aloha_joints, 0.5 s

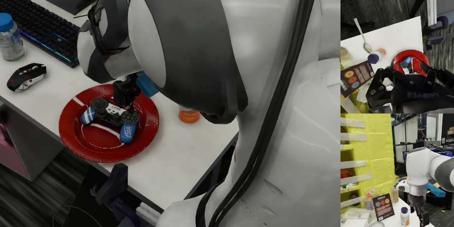R joints 29 -4 26 -147 0 144 -17, 259 363 161, 3 -3 -100, -95 31 -4, 88. Camera -229 -17 875, 53 35 -77, 56 -83 1
[0.509, -0.065, 0.461, -2.565, 0.005, 2.511, -0.298, 1.00]

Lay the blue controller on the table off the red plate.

[0.541, 0.192, 0.476, -2.386, -0.147, 2.558, -0.351, 1.00]
